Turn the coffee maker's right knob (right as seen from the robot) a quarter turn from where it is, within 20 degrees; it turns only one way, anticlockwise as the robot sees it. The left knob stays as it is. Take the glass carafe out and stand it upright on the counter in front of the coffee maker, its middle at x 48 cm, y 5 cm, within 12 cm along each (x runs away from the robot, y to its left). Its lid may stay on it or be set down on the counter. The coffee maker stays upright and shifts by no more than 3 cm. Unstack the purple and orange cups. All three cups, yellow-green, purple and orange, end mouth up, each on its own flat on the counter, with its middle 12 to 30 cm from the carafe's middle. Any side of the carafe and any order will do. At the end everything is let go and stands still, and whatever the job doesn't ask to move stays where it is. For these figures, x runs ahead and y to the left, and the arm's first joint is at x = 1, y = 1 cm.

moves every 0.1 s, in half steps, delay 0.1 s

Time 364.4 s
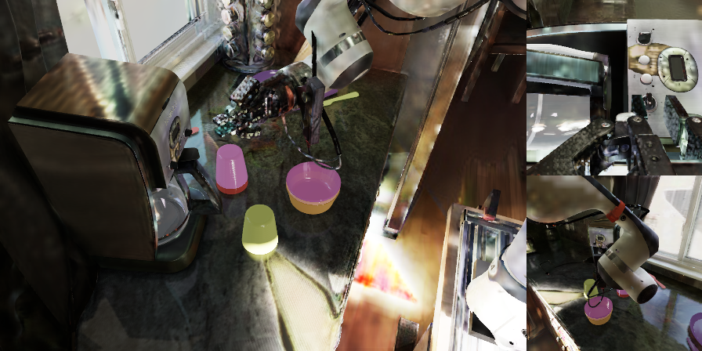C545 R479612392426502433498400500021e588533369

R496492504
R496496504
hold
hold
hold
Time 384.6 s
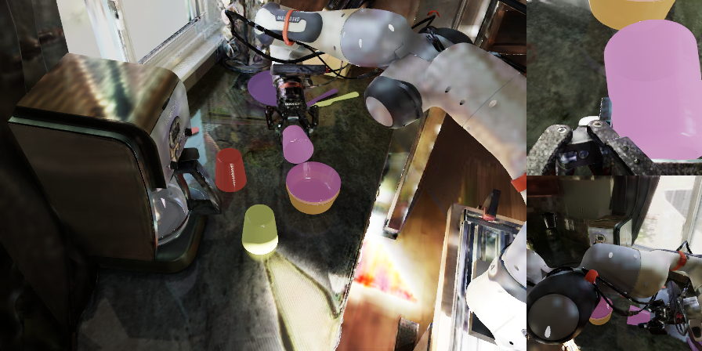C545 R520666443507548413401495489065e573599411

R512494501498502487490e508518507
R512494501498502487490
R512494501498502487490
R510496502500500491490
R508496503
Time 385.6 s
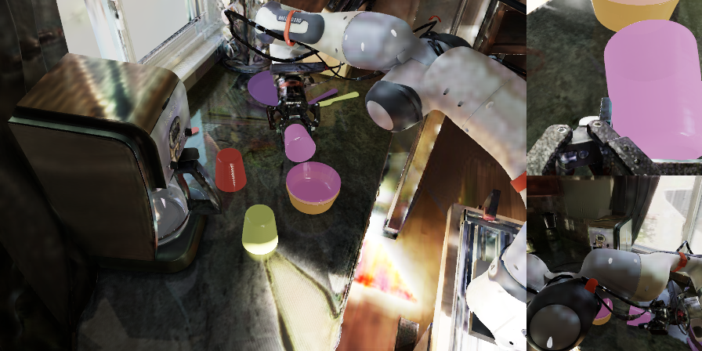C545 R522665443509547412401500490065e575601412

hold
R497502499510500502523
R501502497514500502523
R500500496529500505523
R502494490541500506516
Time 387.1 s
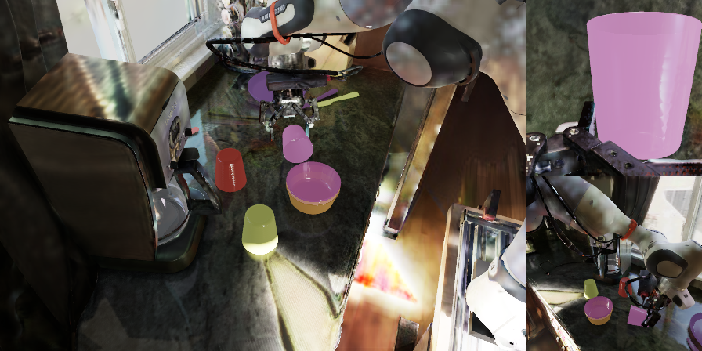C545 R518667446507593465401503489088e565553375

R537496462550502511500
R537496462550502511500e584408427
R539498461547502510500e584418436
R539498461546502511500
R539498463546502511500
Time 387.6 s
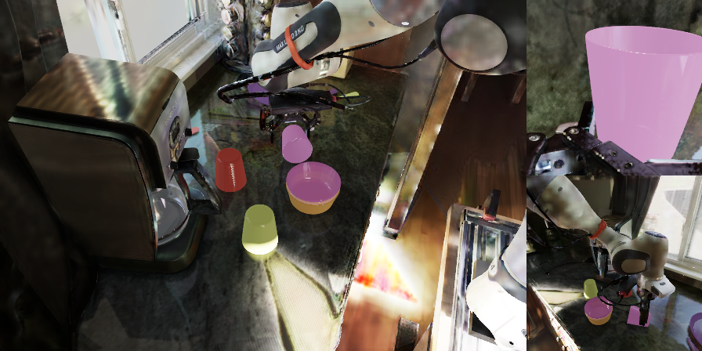C545 R517667446503600499401503488088e572540361

R539500463546502511500
R537502462546502511500
R537504462546500511500
R536506464546500511500
R536510469546500508500
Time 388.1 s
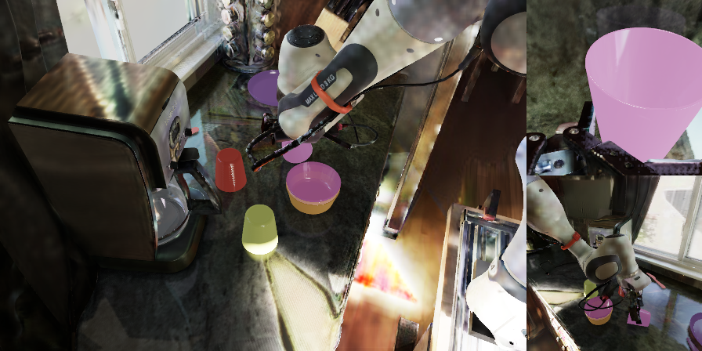C545 R518665444498595532401501489088e575536350

R539512479548500507500
R539512488537500502500
R539508498524502499500
R538504506513502498500
R538498508506502499500
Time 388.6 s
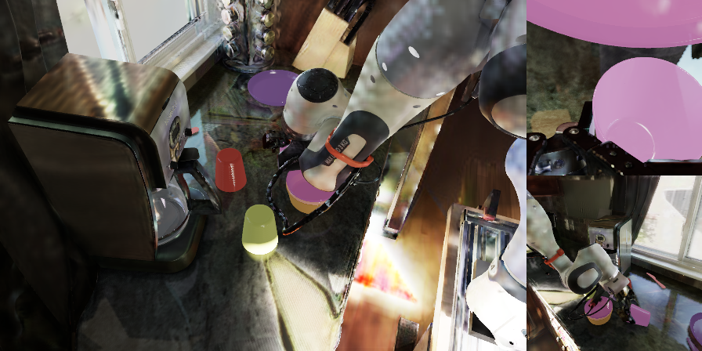C545 R518667440494585553401500488088e569540335

R536498505
R534498501
R529502495
R520504490
R510504488
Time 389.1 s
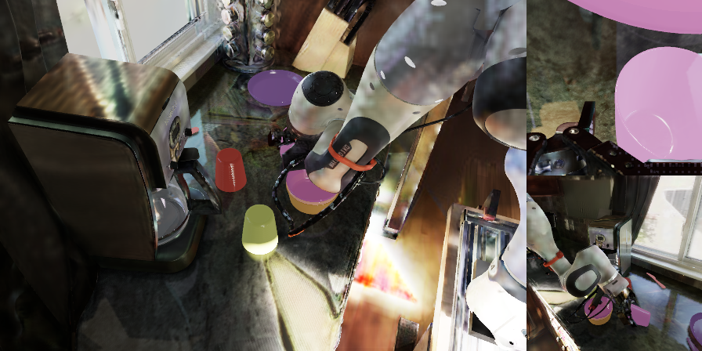C545 R521666442495583555401501490088e568541334

R502500490
R497498495
R496498497
hold
hold
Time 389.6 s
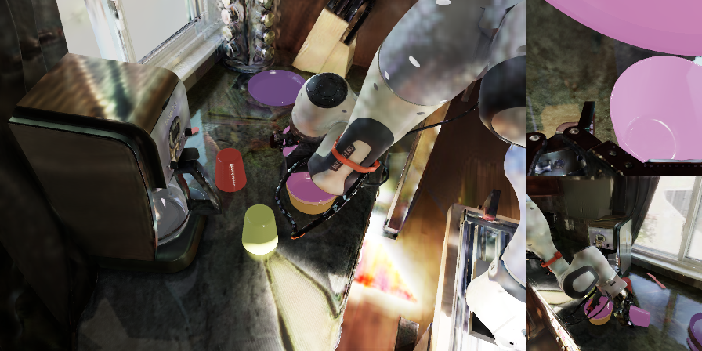C545 R522666441495584555401500490088e569541333

hold
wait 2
R502502504
R502502504
hold
hold
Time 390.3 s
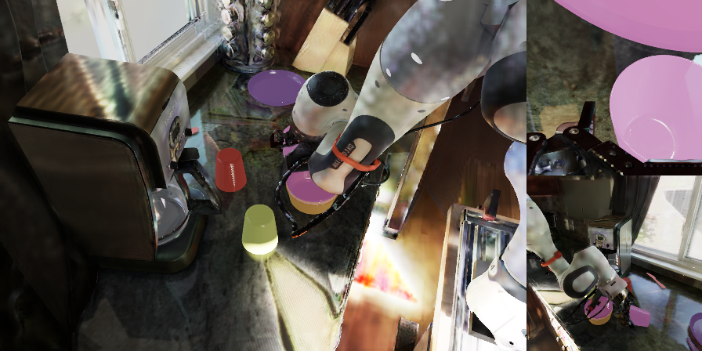C545 R522666441494584554401500489088e570540334

hold
hold
hold
R497500499500500500460
R497500499500500500460
R497500499500500500460
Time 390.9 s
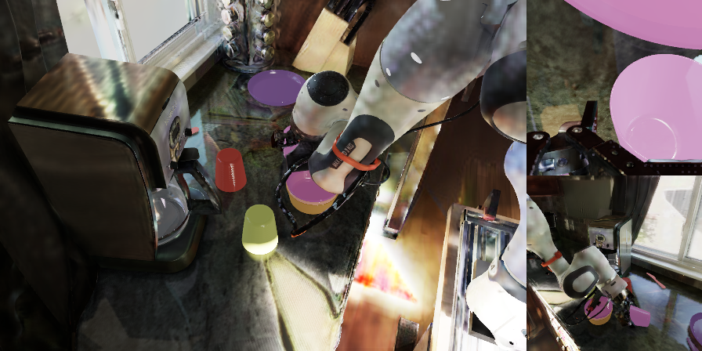C545 R522666441494584554401500489080e570540334

R497500499500500500460
R497502499500500500460
R497502499500500500460
R497502499500500500460
hold
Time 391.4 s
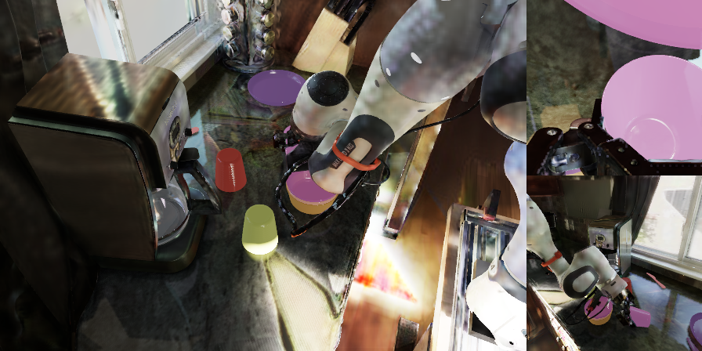C545 R522666441494584554401500489074e570540335

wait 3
R500476500484502499490
R501450497467502496490
R501440493454500496490
R496434488444498499490
R494450479438496502490
R493464477438496502490
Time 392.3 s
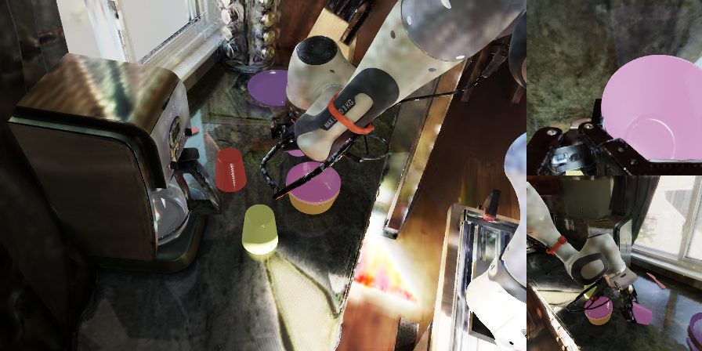C545 R522661441500593537400503491074e578534342

R490472476440498501490
R488478477442498500490
R487484478445498496490
R488490481448498494490
R491496487449500492490
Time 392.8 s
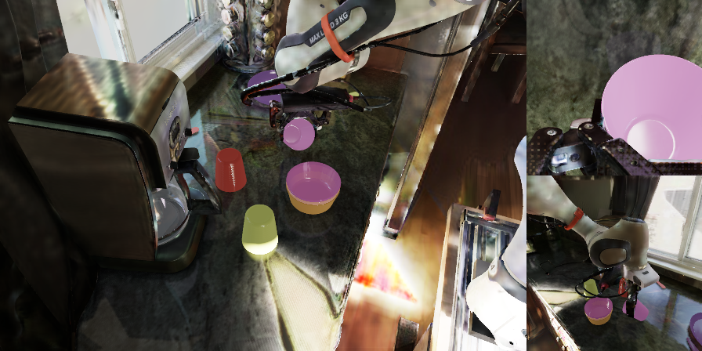C545 R521655436498600498401498490074e585531355

R494504492452500488490
R496510496451500486490
R495514498450500485490
R496516500450500485490
R495516503452498484490
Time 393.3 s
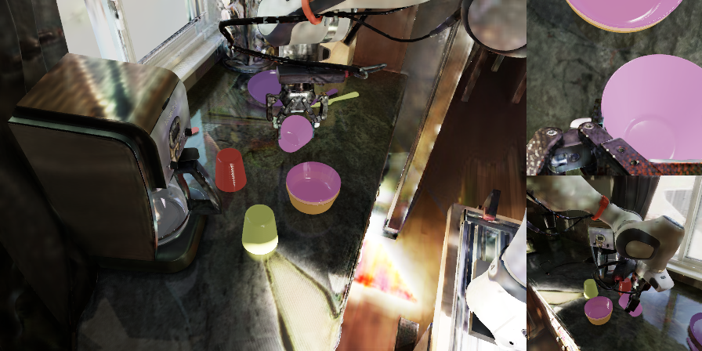C545 R519652430500593464401495490074e577537363

R495516503452498484490
R495516503450498485490
R494518501449500483490
R496520502449500483490
R499534507463498485490
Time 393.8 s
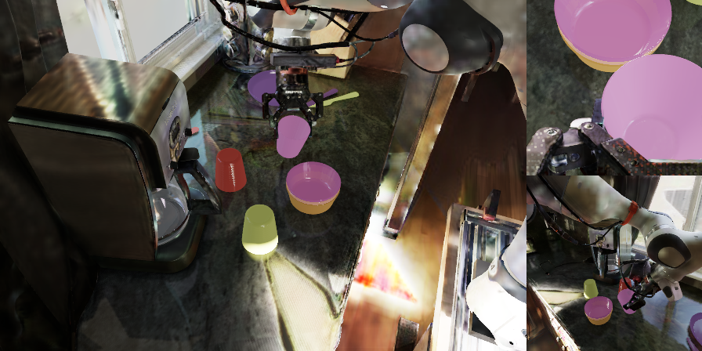C545 R518650427503575434401495490074e568550376

R499544512478498486490
R501548511488498486490
R501544506496498487490
R500540504498500487490
R503538505498500487490
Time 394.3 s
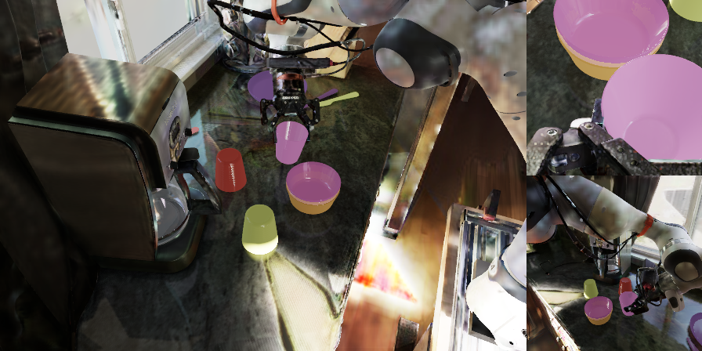C545 R517654427505565424401495489074e564560385

R504538504496502488490
R508534507496502488490
R508530507499502489490
R508526507499502489490
R507522505499502489490
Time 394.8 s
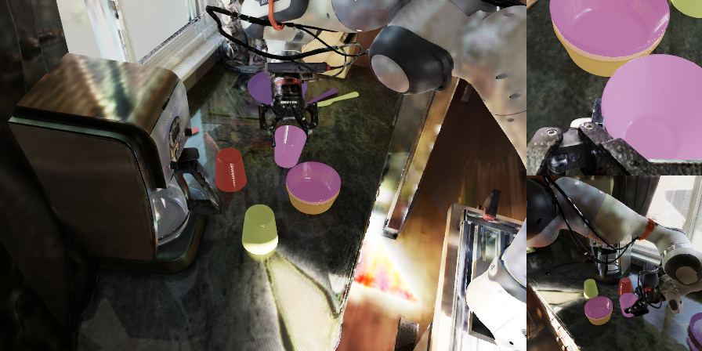C545 R516656427506564423401496489074e563563386

R507522505501502488490
R509522505501502488490
R509520505501502488490
R506514504502502490490
R504506504501502493490
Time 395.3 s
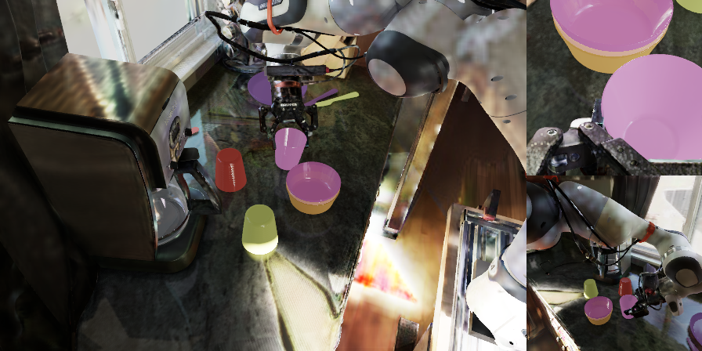C545 R517658427507563423401498489074e563565387

R504502504
R504502504
R504502503
hold
hold
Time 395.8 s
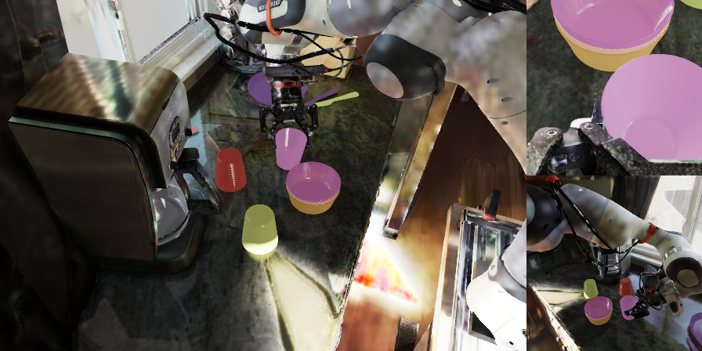C545 R517659428508563423400500490074e562566387

hold
hold
R500466504503500501514
R500428509503500501514
R493394512503504501514
R483368511503506501508
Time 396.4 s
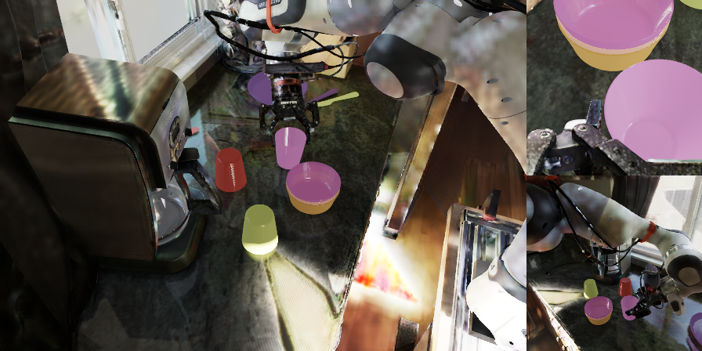C545 R517656429508564423400501490084e562565387

R456394502504514500500
R431432492507522501500
R418468483507526501500
R406494477508528503500
R402508477508528503500
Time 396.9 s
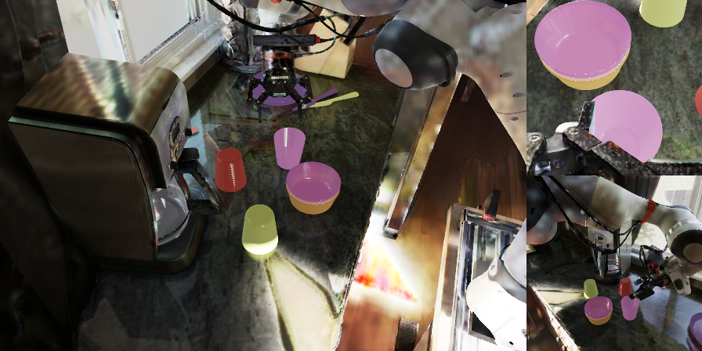C545 R508642430502567426400502499088e564561385

R406510477508528503500
R430508481504524504500
R441508485504522503500
R448506485502520504500
R451504486503520505500
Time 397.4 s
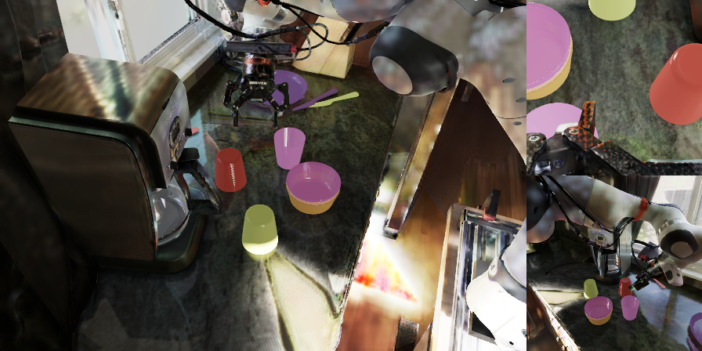C545 R494644428494572430401503512088e562561382

R455502486501518506500
R462500486500516504500
R469498486500514504500
R470498488500512504500
R471498487500512504500
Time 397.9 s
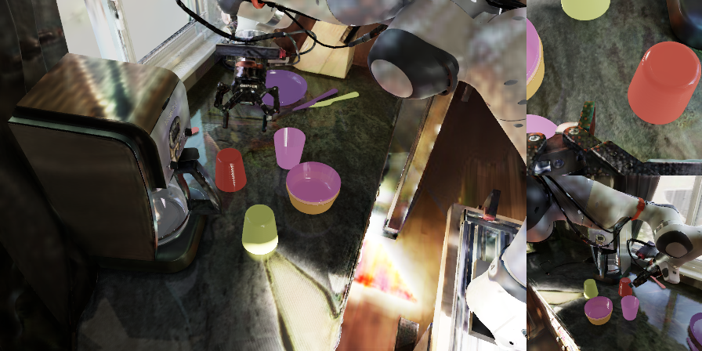C545 R488645427489573433402503518088e561561380

R471498487500512504500e511480495
R473498486498512505500
R480496487498510505500
R488490490496508506500
R492488493496506506500
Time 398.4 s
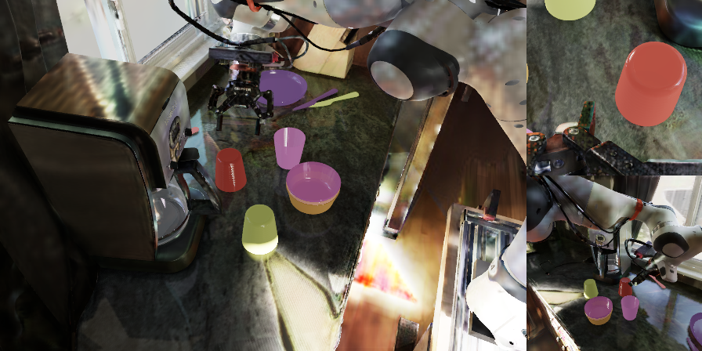C545 R485647426488574434402503521088e560561380

R494486492496506506500
R494486492496506506500
R494486492496506506500
R496486491498506505500
R498488492498504505500
R499492494
